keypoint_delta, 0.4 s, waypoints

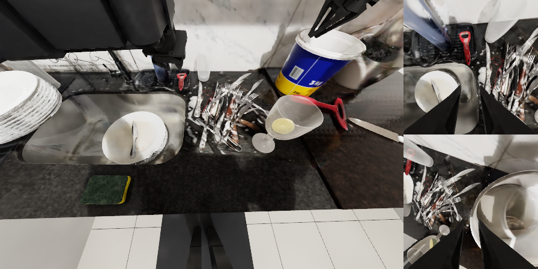R 344 137 432, -24 95 17, 91 16 37, 26. L -86 206 365, 3 91 42, 100 0 -8, 36. Base. Camera 357, 1 87 50, 100 -1 0

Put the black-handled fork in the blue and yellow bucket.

R441503504519509480514506470 L497497499505499500496499501
